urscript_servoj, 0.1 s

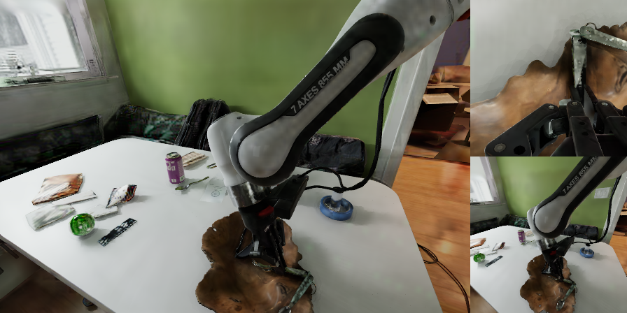R joints 19 47 14 -93 0 116 10, 466 321 40, -46 -6 -89, -31 94 10, 10. Camera 292 581 459, 70 -57 -43, -65 -76 -4
servoj([0.3247, 0.8123, 0.2444, -1.6249, -0.0077, 2.0222, 0.1759])
rq_move(225)

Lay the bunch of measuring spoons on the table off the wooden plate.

servoj([0.3236, 0.8096, 0.2444, -1.6257, -0.0074, 2.0195, 0.1749])
rq_move(254)
